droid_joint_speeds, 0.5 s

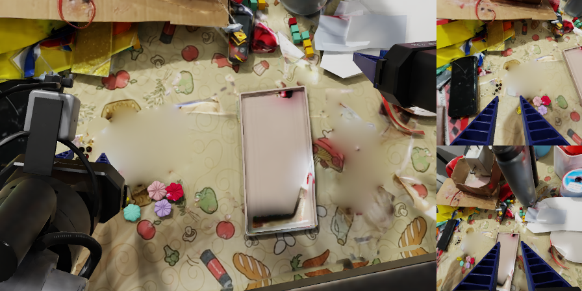R joints -14 -19 -13 -139 -40 98 -68, 400 -195 187, 67 32 -67, 8 -93 -37, 34. L joints -10 19 -16 -139 11 94 77, 373 128 119, 62 -20 -76, -32 -95 -2, 34. Camera 137 27 827, 30 -6 -95, -20 -98 0

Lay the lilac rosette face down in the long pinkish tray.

[0.05, -0.23, -0.08, 0.03, -0.46, -0.03, 0.40, 0.67, -0.11, 0.02, -0.38, 0.13, -0.05, 0.11, -0.17, 0.68]
